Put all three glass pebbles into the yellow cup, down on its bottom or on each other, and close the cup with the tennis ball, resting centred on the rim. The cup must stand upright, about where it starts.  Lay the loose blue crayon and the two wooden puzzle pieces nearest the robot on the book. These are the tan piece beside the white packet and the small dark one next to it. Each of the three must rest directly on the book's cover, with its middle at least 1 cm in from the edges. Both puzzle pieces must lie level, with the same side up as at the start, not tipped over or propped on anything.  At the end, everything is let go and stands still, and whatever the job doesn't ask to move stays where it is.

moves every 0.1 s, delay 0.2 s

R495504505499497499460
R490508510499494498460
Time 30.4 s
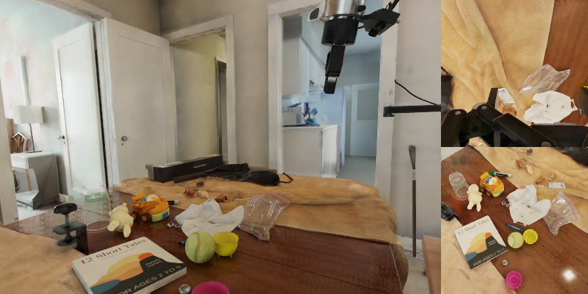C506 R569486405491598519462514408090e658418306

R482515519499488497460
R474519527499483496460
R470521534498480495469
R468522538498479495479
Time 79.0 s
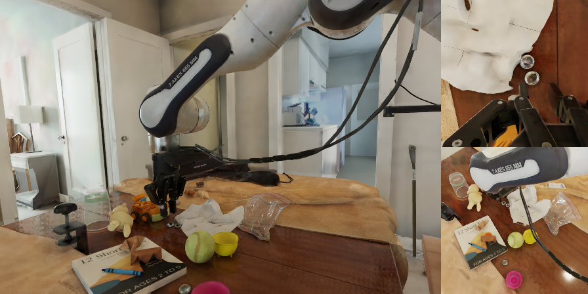C506 R461564415500600500440500420030e555449358

R501499499
R501499499
R502504499
R502509499
R502513499
R501517500
R501515500
R500515501
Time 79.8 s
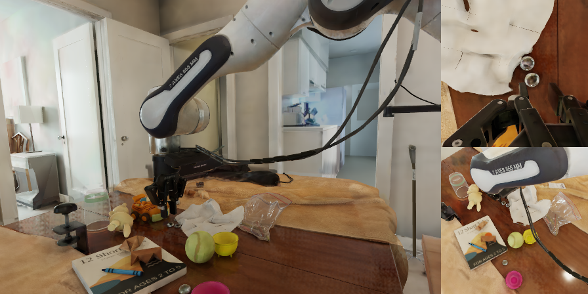C506 R461565415500600499440499420030e555450358

R500513501
R500513501
R500513501
R501513500
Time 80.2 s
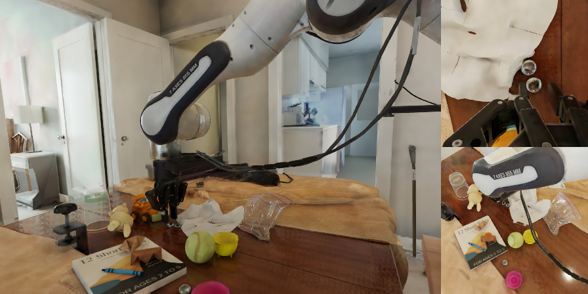C506 R462568414500600499440499420030e554451359

R501511500
R502508500
R502506500
R502504500
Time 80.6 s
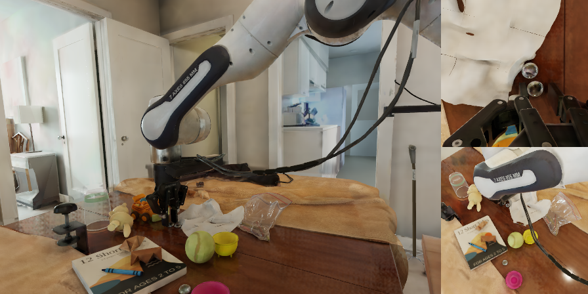C506 R462571414500600499440499420030e554452359

R502504500
R501503500
R501503500
R501502500
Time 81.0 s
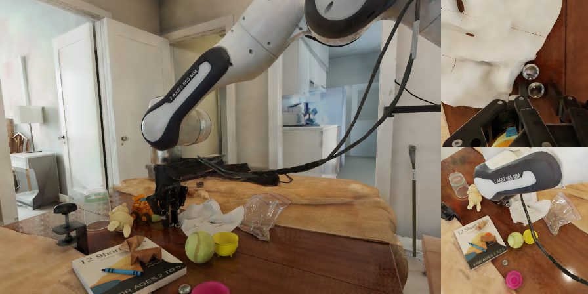C506 R462571414500600499440499420030e554452359

hold
R500501500501500500470
R500500500501500500470
R500500500500500500474
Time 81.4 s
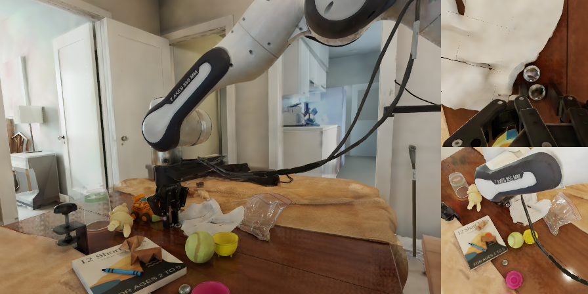C506 R463572414500600499440499420029e554452359

R500500499500500499482
R500500499500500499482
R500500499500500499482
hold
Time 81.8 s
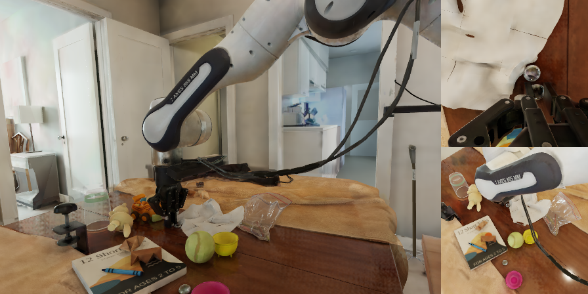C506 R462572414500600500440499420018e554452359

hold
hold
hold
hold
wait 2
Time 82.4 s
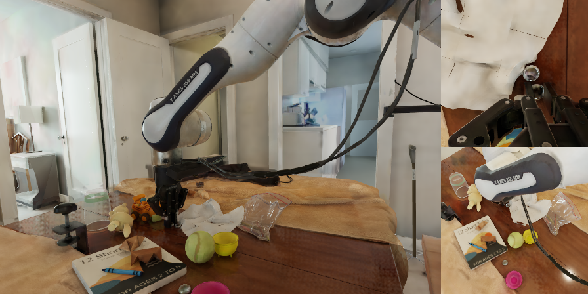C506 R462572414500600500440499420018e554452359

hold
hold
R498499501
R495498501
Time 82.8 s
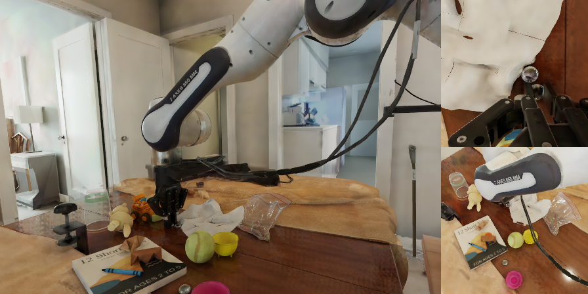C506 R462572414500600499441499420018e553452359

R494496500
R494494500
R497487500501499500490
R500481499501498500490
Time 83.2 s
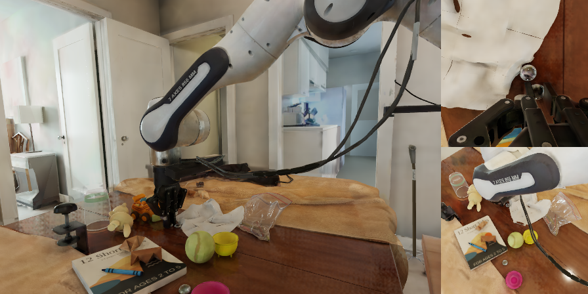C506 R462572413500600499441499419018e553453359

R504470498501493500490
R508460497501488500490
R514453492501484500490
R520450487501482500490
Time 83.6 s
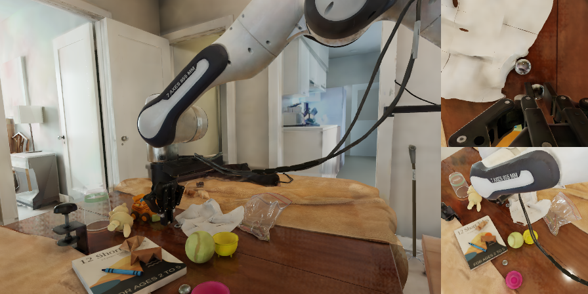C506 R460569413500600499443499418018e554452358

R531458477500481499490
R539466469500481499490
R546478464500480499490
R549487462500480500490
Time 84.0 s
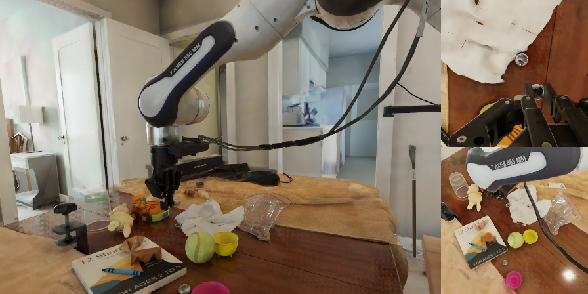C506 R462557411500600500457500410018e558444357

R549493462501480501490
R549496462501480502490
R548496462502480502490
R548495462502479502490
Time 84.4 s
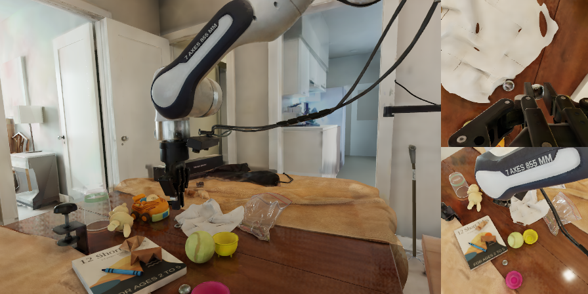C506 R472555402502600498473499404018e564434353

R548495462502479503490
R547494462501479503490
R547496463501479503490
R544496466502481503490
